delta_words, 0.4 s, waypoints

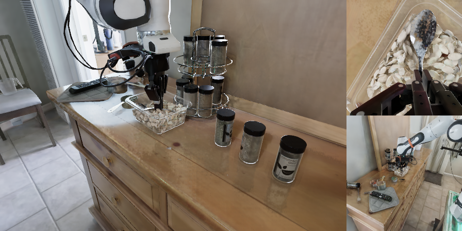R -50 281 579, -1 100 -1, 29 1 96, 8. Camera 332, -1 48 88, 100 2 0

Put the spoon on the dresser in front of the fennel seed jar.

R left 1 up 30 tipaway 1 close 8
